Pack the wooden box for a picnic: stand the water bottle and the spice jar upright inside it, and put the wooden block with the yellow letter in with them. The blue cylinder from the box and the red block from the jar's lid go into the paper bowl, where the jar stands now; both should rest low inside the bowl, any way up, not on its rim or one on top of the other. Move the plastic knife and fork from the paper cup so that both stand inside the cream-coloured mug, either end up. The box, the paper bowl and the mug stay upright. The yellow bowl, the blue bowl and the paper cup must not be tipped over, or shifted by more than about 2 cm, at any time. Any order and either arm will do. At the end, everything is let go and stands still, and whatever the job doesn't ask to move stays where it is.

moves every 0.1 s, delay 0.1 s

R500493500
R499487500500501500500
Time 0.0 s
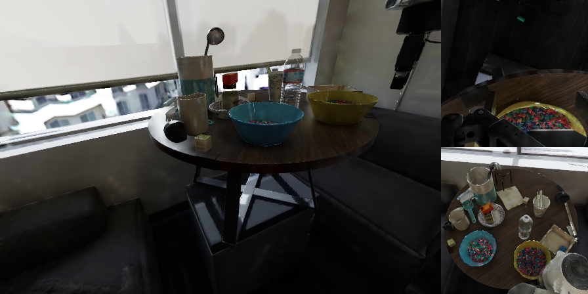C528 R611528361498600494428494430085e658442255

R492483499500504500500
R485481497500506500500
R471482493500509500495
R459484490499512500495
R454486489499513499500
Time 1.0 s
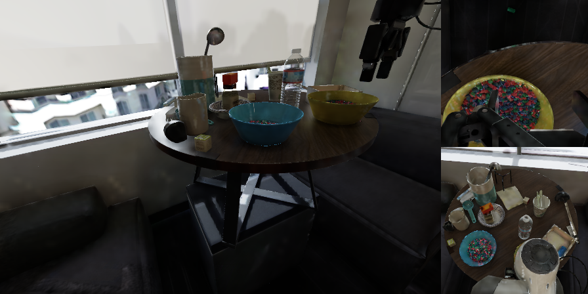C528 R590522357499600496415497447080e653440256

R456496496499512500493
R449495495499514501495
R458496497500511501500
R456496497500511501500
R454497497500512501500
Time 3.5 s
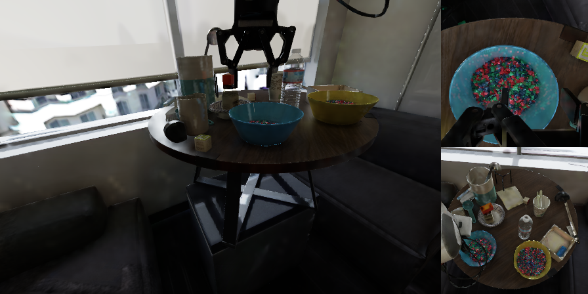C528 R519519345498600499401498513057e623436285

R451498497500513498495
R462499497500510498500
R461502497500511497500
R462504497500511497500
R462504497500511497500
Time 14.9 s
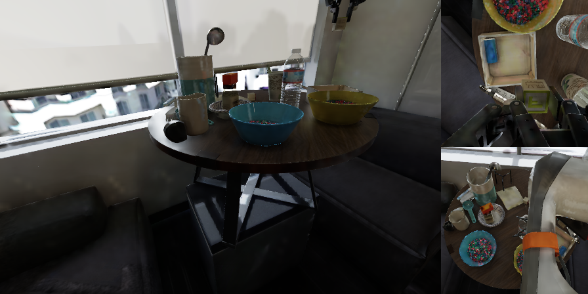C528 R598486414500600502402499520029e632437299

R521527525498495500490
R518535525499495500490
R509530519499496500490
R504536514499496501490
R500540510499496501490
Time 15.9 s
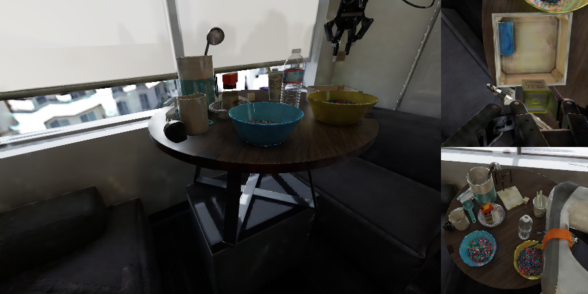C528 R608510422501600501401500516029e632439304

R497528503500496501490
R497523503500496501490
R497519504500497501490
R497518504500497501490
R497517504500497501490
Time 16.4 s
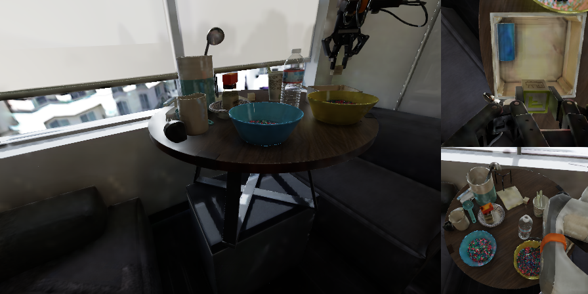C528 R608520422501600501401500514029e632439304

R497516505500497501490
R496515505500497501490
R496515506500497501490
R496515506500497501490
R496513506500497501490
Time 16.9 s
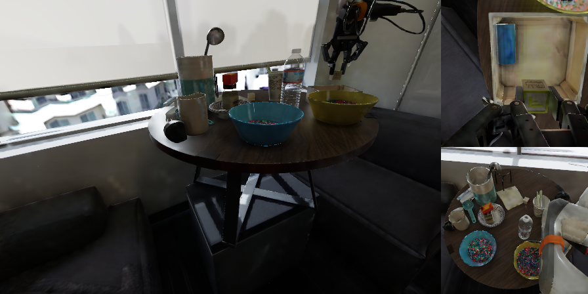C528 R608524421500600501401500514029e632439304

R497510505500497501490
R497507505500497501490
R497505505500497501490
R496504505
R496503505
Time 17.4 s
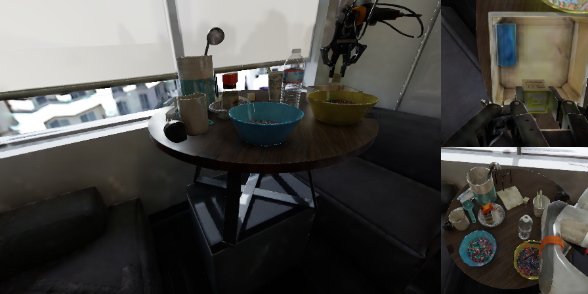C528 R608526422500600501401500513029e632439304

R497503505
R498503505
R498501504
R499500503
R499498503
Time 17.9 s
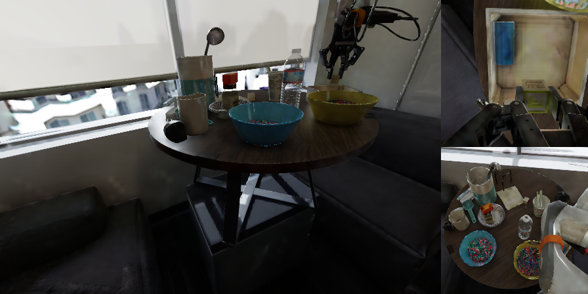C528 R608528422500600501401499511029e631439305

R500497502
R500498501
hold
hold
hold
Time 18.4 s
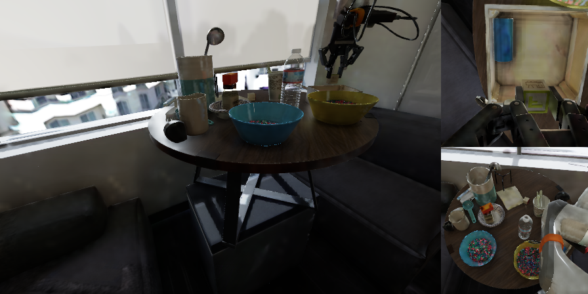C528 R607527423499600501401499511029e631439306

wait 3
R504504499
R507508499498501499490
R507516499
R505523499
R503527499
R501527499
R501524499
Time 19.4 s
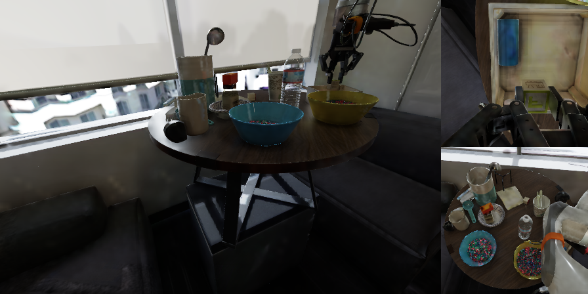C528 R609533423501600498401501512029e631440308

R500517499
R500513499
R500511499
R500511498
R500513498
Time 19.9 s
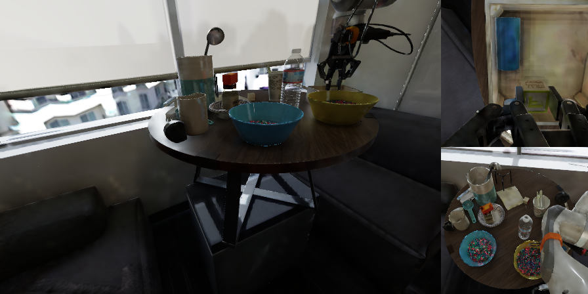C528 R609538423501600498401501512029e630441310

R500513498
R500513498
R500510499
R500507499
R500504499
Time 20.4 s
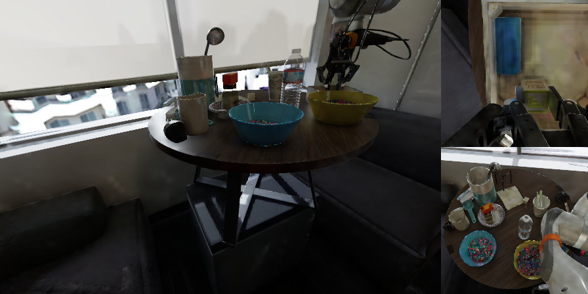C528 R609542423501600498401501512029e630441311

R501503499
R501503498502500501514
R501502497502500501508
R500501497501500501508
R500498496
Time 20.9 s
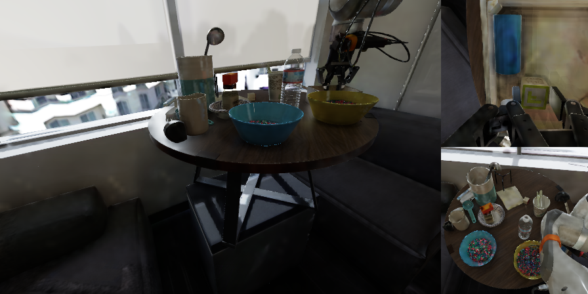C528 R609543424500600499401501512036e630441311

R500497497
R500496497
R500497498
hold
hold
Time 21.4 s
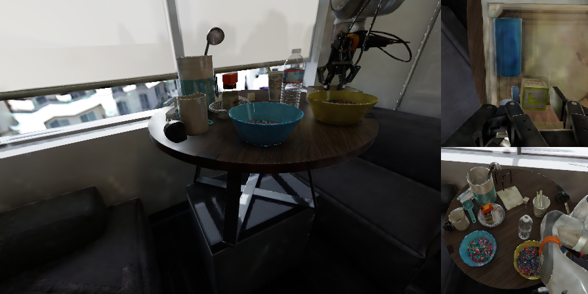C528 R609542423500600500401500512037e630441310

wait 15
R501488501
R502475501
R504452500
R506433497500501500500
R505419495500503499500
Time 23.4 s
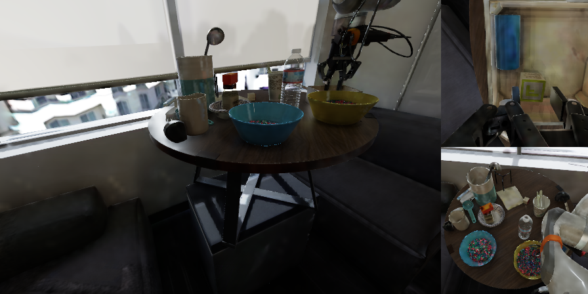C528 R609537424499600500401499512037e631441309

R503413494499504499500
R497420492499506499500
R491429492499507499500
R481443490499507498500
R472453489498507498500
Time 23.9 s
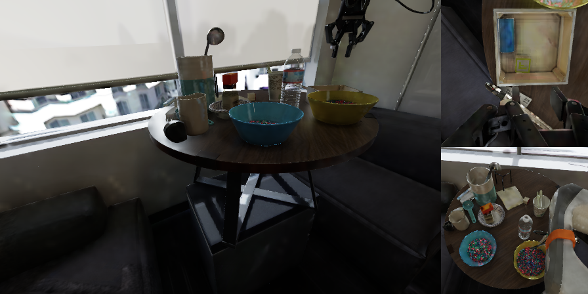C528 R609508423498600501401498515037e632439304

R464464487498507498500
R460471486498507498500
R468481489498507498500
R467488489498507498505
R465493490498507497505
